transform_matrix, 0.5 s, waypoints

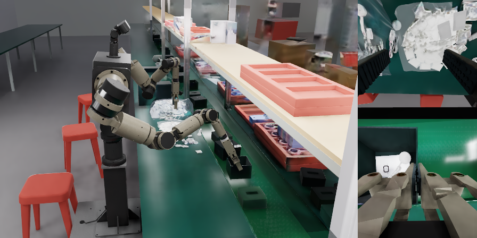R 601 -310 53, 47 -3 -88, -7 -100 0, 2. L 378 453 130, -3 2 -100, 1 -100 -2, 76. Camera 93 -1769 858, 13 93 -34, 99 -14 0
right matrix: 0.879 -0.074 0.472 0.601 -0.066 -0.997 -0.033 -0.310 0.473 -0.002 -0.881 0.053; gripper: 0.002
left matrix: 1.000 0.012 -0.026 0.378 0.012 -1.000 0.017 0.453 -0.026 -0.017 -1.000 0.130; gripper: 0.076

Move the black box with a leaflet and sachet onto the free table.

right matrix: 0.879 -0.029 0.475 0.557 -0.025 -1.000 -0.015 -0.316 0.475 0.001 -0.880 0.119; gripper: 0.000
